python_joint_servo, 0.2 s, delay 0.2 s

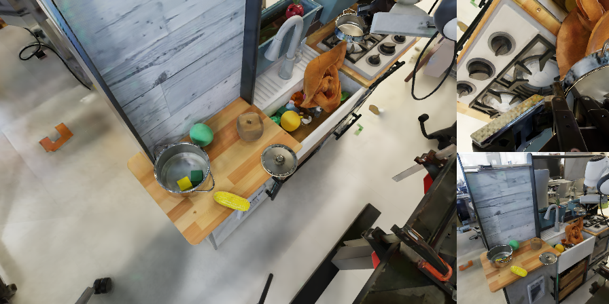R joints -27 55 5 -89 -51 160 71, 700 -288 151, 26 -34 -90, 76 65 -2, 10. Camera 508 423 616, 33 -30 -90, -67 -74 0
arm.servo_j([-0.469, 0.954, 0.092, -1.558, -0.898, 2.784, 1.232])
arm.gripper.move(0.010)

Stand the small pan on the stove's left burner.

arm.servo_j([-0.764, 1.219, 0.347, -1.161, -0.759, 2.708, 0.551])
arm.gripper.move(0.000)
